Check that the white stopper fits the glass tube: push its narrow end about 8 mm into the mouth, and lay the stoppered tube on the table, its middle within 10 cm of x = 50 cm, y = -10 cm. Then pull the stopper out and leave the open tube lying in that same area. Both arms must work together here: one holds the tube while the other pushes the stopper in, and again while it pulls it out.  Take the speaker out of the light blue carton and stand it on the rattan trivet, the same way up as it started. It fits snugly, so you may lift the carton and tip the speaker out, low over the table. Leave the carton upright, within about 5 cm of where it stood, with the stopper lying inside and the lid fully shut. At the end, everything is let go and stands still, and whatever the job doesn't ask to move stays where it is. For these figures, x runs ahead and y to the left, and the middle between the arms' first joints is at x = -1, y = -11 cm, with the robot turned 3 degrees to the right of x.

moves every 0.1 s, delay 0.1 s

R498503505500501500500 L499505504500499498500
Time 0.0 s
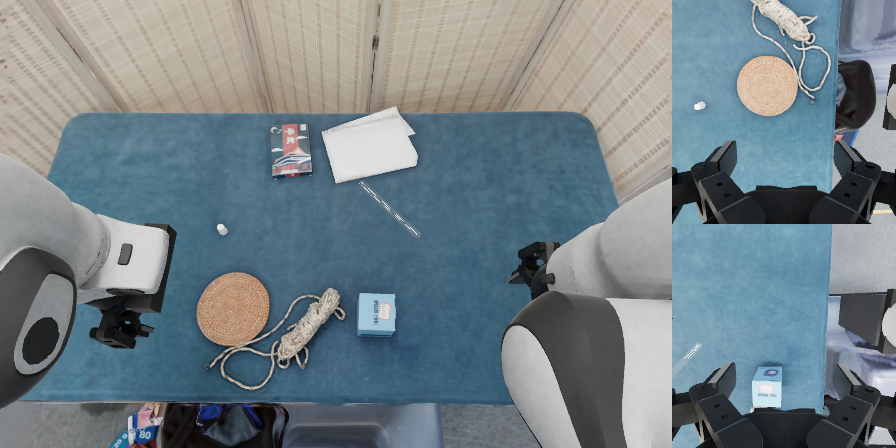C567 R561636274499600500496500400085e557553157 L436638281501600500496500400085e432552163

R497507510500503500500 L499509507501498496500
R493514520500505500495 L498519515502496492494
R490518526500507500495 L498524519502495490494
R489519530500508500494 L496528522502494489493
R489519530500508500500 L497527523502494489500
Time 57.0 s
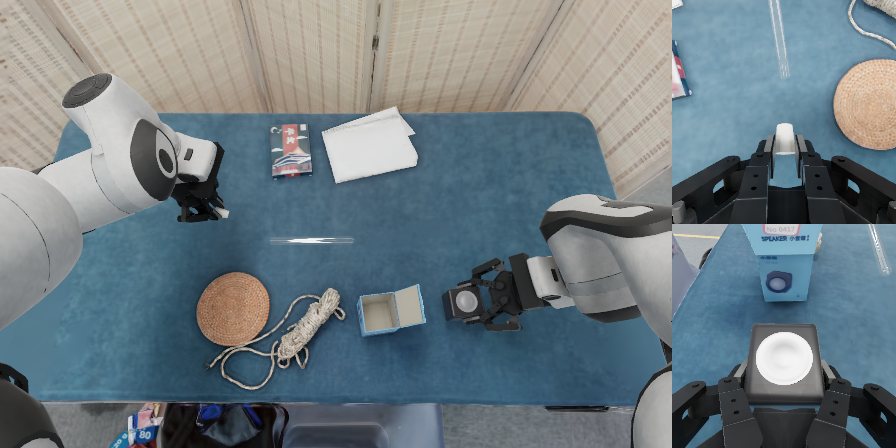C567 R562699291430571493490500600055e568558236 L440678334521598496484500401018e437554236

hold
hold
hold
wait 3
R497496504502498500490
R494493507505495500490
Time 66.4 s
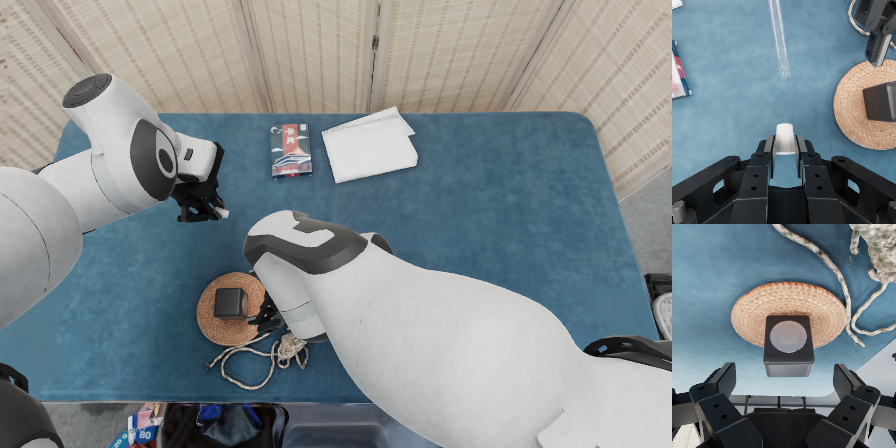C567 R457690294429571499501500400085e537558232 L440678334521598496484500401018e437554236

R518483498
R518485499
R522483500
R529474501499501499500
R520481499
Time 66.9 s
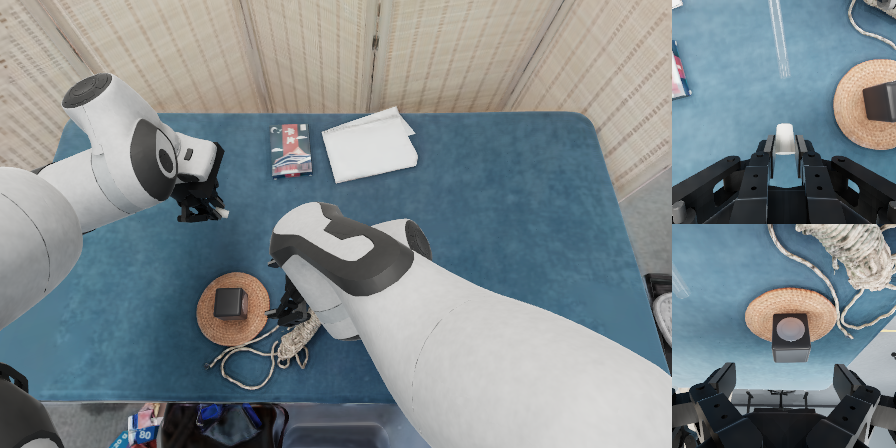C567 R470677295430571500500500400085e544551222 L440678334521598496484500401018e437554236

R517486497 L503499498500501501490
R521484499500500498500 L507499496
R530474501 L509498494500503501490
R519480499 L505499495
R518487497 L508498493501503502490
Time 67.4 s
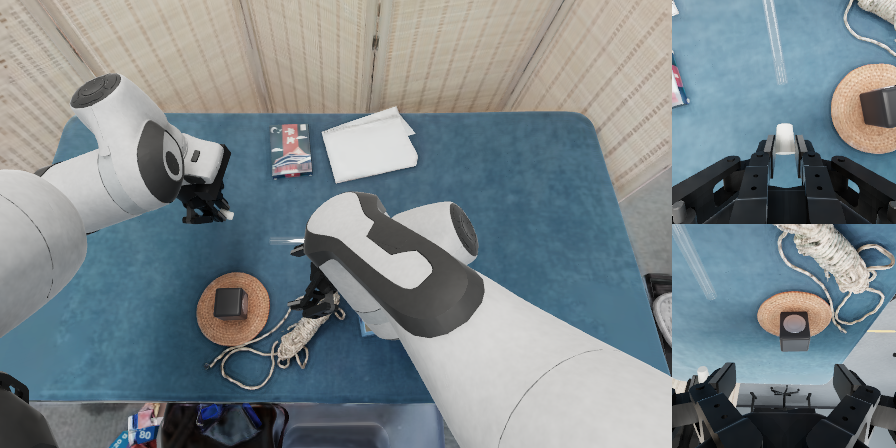C567 R479668296431572501499501400085e549547211 L443678333520598496482499402018e438553235

R523486499499501498500 L514497489501504502490
R530479500 L520496487501505502490
R532482496 L521496485501506503490
R533493493499501498500 L523496483502507504490
R524499495 L517497487502504502490
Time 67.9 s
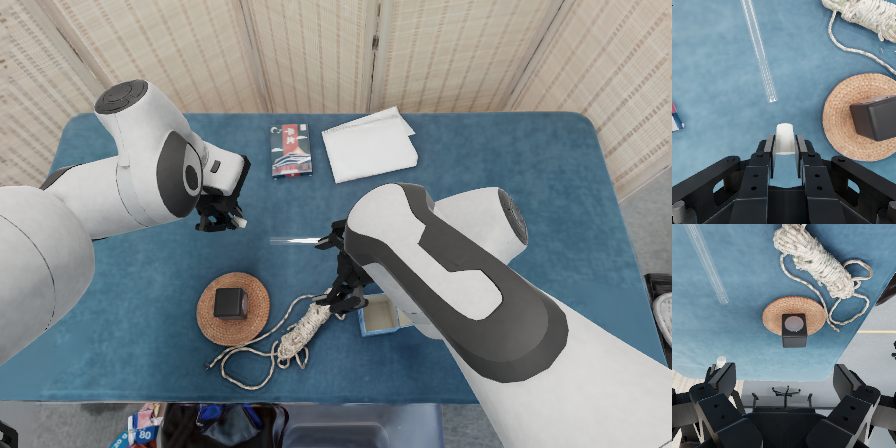C567 R492661296432573502498501400085e553545202 L451676328516599495473500404018e439551230

R523497495 L517497487502504502490
R526498494499500499500 L517497486501507503490
R539499493499501498500 L530495481501508504490
R539498491499501498500 L532494480502507503490
R535498492 L525495482502508503490
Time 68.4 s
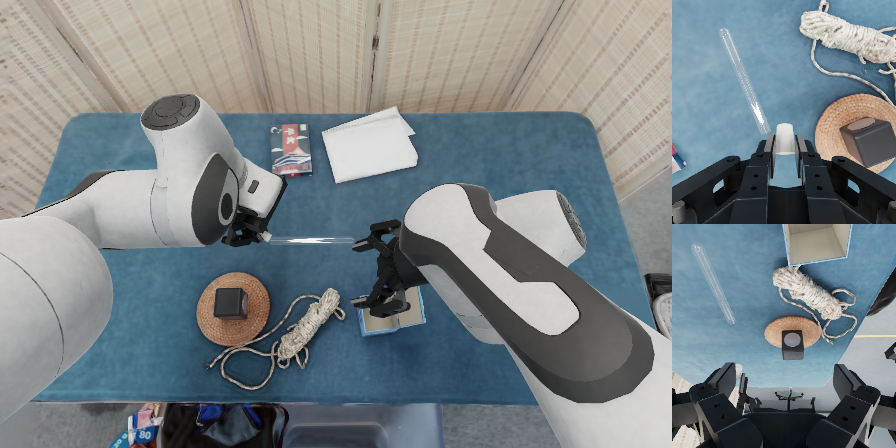C567 R507660295433574503496500400085e555545197 L465674320512599495462500408018e440549224

R535499492499501498500 L525495481502508503490
R537499493500502498500 L527494481502507504490
R536499492 L528495481502507504490
R535499491500501498500 L527495481502508504490
R536499492 L527495482502508503490
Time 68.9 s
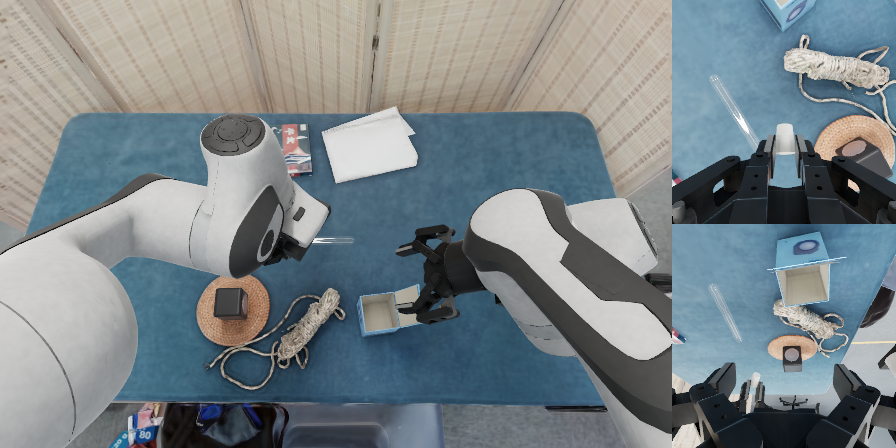C567 R525659293435576505493500400085e558544191 L479671311505600497448500414018e441547217

R536498492499501498500 L527495481502507503490
R536499492 L526495481502507503490
R536499492499501498500 L527496481501506503490
R535498493 L528497481501504502490
R535498493500501498500 L527500482
